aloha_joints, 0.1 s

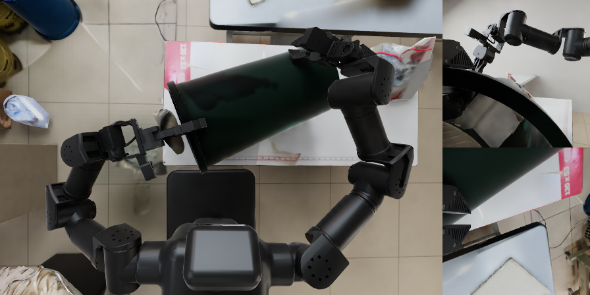R joints -76 -53 57 -91 -8 50 70, 635 -272 1008, 41 30 -86, 89 -34 31, 16. L joints -14 52 -6 -127 -11 -32 -42, 364 41 1089, 30 -94 -13, -4 12 -99, 26. Camera 296 21 1754, 0 -6 -100, 1 -100 6
[-0.252, 0.905, -0.103, -2.215, -0.185, -0.567, -0.725, 0.24, -1.331, -0.922, 1.000, -1.591, -0.147, 0.876, 1.222, 0.15]

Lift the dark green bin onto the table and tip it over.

[-0.248, 0.908, -0.105, -2.212, -0.188, -0.566, -0.727, 0.00, -1.307, -0.965, 0.991, -1.638, -0.166, 0.886, 1.223, 0.15]
